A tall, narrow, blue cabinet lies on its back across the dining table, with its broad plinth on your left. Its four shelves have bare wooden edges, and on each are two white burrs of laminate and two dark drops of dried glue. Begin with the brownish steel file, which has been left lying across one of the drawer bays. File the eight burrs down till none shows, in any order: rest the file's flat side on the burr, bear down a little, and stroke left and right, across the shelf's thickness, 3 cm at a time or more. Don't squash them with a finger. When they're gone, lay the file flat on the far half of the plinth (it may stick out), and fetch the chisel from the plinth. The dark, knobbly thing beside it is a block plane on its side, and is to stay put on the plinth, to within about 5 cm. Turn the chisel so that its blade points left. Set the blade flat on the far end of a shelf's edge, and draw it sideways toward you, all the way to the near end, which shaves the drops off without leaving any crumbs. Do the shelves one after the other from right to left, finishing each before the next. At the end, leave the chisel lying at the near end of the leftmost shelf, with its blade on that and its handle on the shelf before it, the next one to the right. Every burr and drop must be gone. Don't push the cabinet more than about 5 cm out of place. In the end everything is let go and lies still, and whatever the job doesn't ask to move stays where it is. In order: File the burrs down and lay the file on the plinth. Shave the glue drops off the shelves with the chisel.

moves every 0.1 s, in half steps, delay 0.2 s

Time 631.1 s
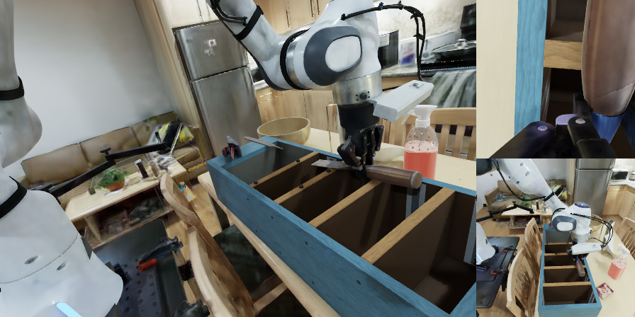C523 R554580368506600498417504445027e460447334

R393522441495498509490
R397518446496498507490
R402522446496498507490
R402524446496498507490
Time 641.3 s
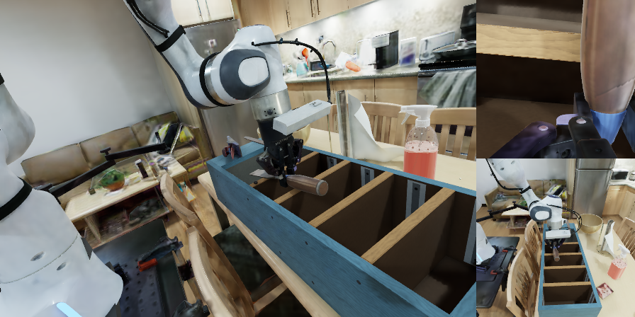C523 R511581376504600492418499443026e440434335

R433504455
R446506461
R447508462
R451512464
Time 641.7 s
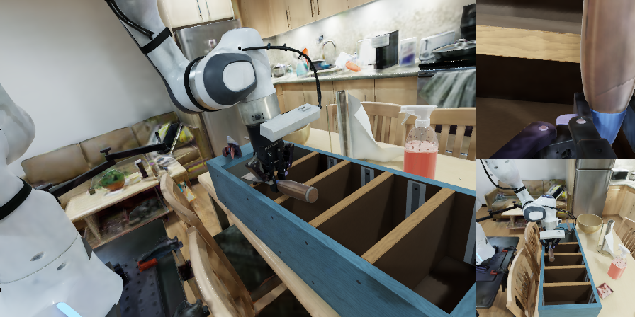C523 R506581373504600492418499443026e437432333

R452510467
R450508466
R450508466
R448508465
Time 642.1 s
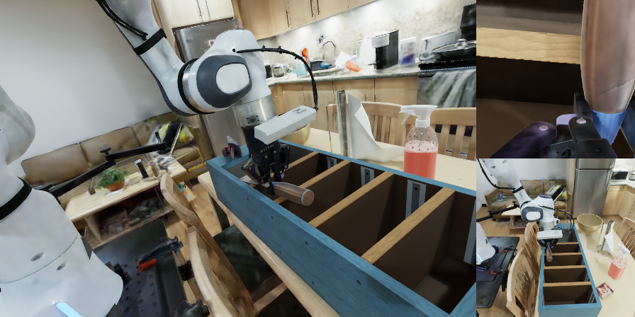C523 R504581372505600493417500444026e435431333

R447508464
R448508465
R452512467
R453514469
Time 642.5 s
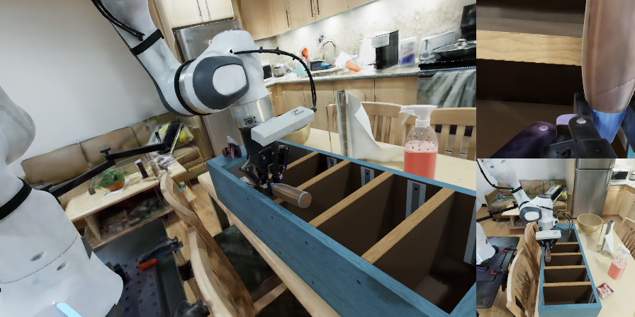C523 R503581371505600493416501445026e434431332

R455516470
R500500500500500500490
hold
hold
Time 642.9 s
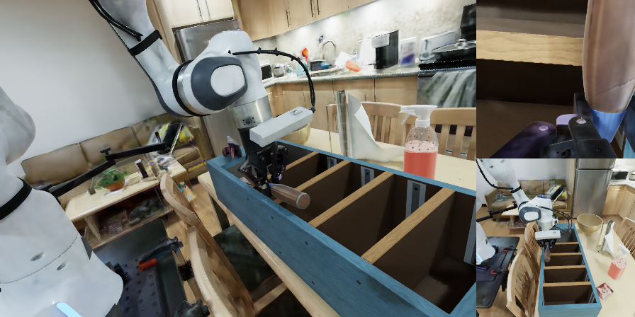C523 R503581371506600493417501445026e434430332

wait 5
R498500499500500500514
R498500499500500500507
R498500499500500500507
hold
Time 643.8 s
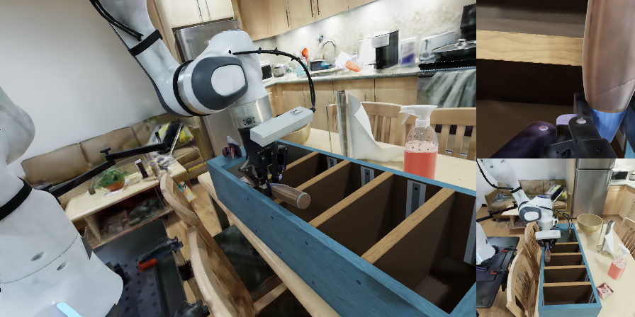C523 R503581371506600493417501445032e434430332

R496500500
R496500500
R496500500
R496502498
R496500498
R496500498
R496482498500500500537
R496462498500500500537
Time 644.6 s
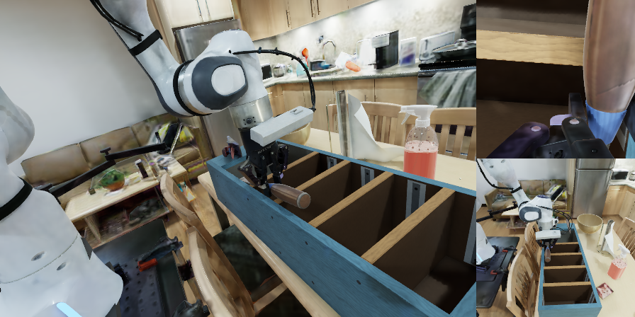C523 R503581371506600493417501445033e434430332

R497424501500500500534
R498390504500500500525
R502362514501498498517
R504348522501498498508
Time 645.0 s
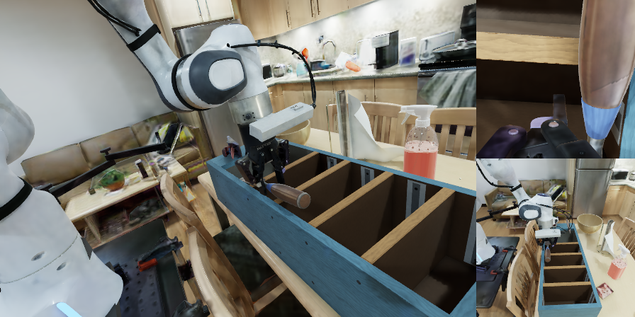C523 R503577370505600493416500446057e430429331

R505358530
R506376532
R505406530
R505428525
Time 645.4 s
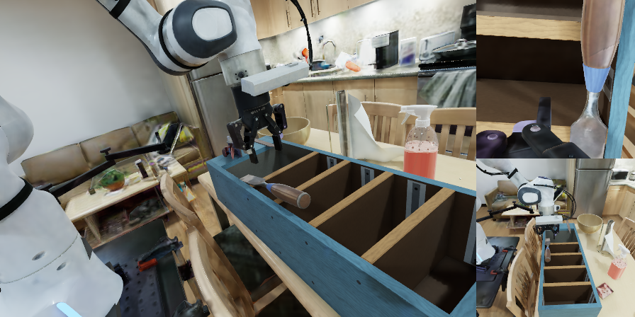C523 R504557374505600493416500446070e417425327

R505458516
R505478507
R505490503
R504494502
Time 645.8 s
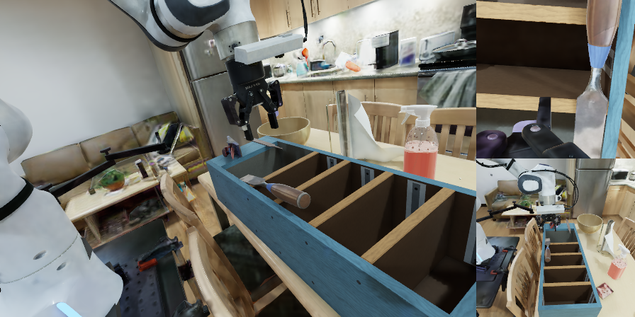C523 R504546377505600493416501445070e411424325

R504494502
R504494502
R504496502
R504496500
R504498497
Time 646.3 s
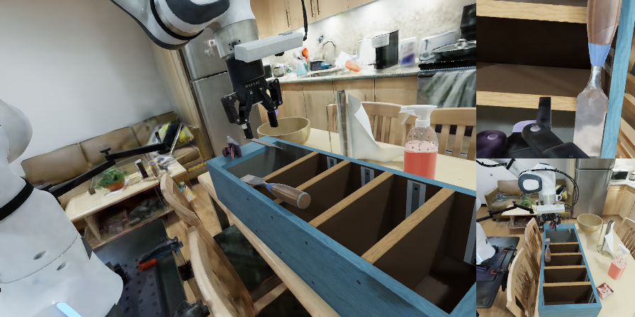C523 R504546378505600493416500445070e411424325

R504500497
R502500496
hold
hold
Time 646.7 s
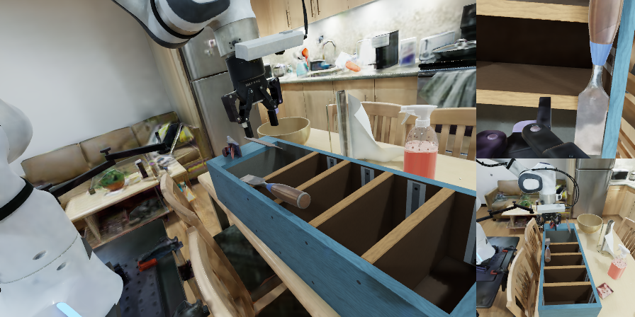C523 R505545378505600493417500445070e411424325

hold
hold
hold
hold
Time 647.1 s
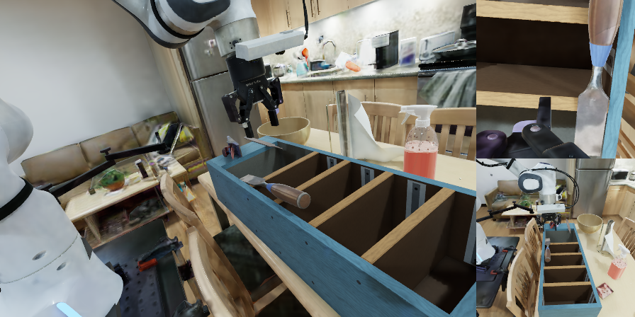C523 R505545377505600493416500445070e411424325

hold
hold
hold
hold
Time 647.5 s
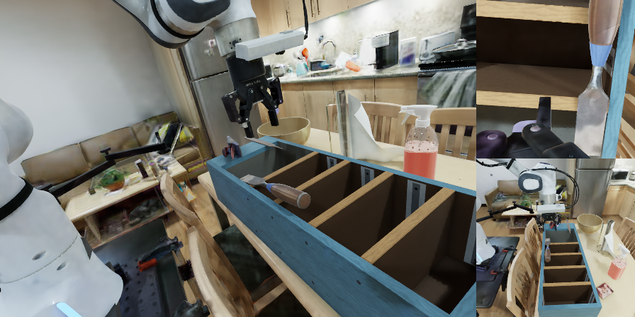C523 R505545378505600493416500445070e411424325

hold
hold
hold
hold
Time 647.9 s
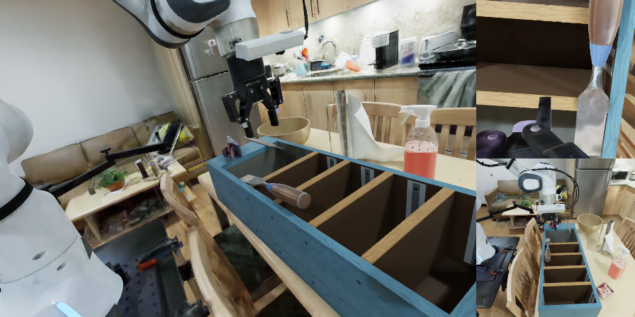C523 R505545378505600493416500445070e411424325

done
